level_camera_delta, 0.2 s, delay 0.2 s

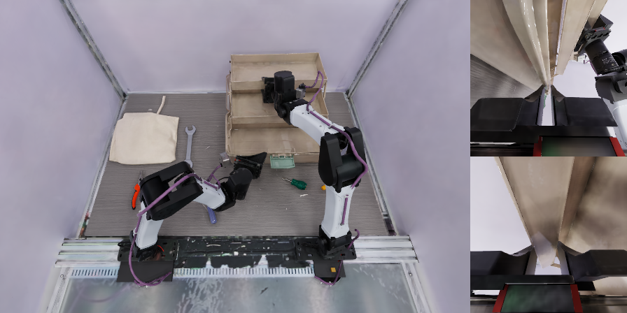R 112 657 707, -5 39 92, 0 92 -39, 44. L 93 757 433, 33 15 93, 3 -99 15, 14. Camera 864, -1 87 49, 100 1 0

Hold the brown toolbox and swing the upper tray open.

R501495501499502499521 L500488500499501504526
